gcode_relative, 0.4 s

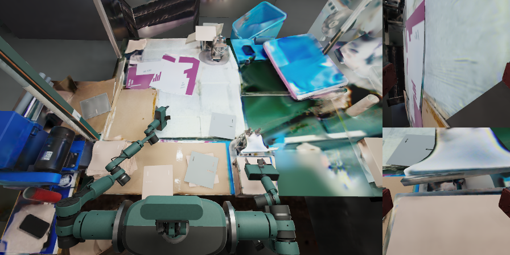R 322 -420 203, 79 0 -61, -1 -100 -2, 86. L 733 120 49, 80 -35 -49, -52 1 -85, 85. Camera 18 -36 1186, 46 -2 -89, 1 -100 2

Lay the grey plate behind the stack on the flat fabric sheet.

T2 G91 G1 X1.4 Y-12.4 Z-0.4 A0.0 B0.0 C0.0 S85.9
